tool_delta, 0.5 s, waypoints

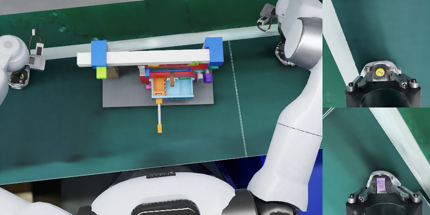R 430 1255 406, 23 97 -12, 47 0 88, 18. L -483 1254 323, -25 97 3, -9 1 -100, 30. Camera 1273, 0 99 17, 100 0 0

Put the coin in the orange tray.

R501500500500500500482 L498500500500499499470
